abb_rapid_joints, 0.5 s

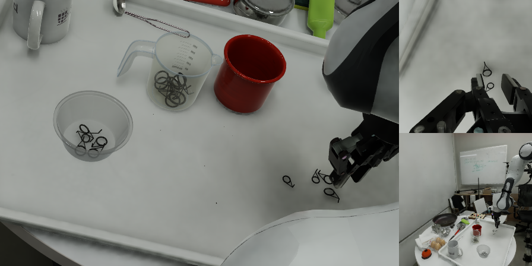R joints -21 28 4 -140 -12 169 -40, 451 -123 60, 0 0 -100, -57 82 0, 30. Camera -93 177 705, 64 -11 -76, 14 -95 26
MoveAbsJ [-21.2,28.3,3.8,-140.4,-11.9,169.3,-39.7], vmax, fine, tool0;
g_MoveTo 29.6;

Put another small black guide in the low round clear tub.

MoveAbsJ [-20.0,32.3,2.5,-139.0,-12.4,172.0,-39.1], vmax, fine, tool0;
g_MoveTo 29.1;
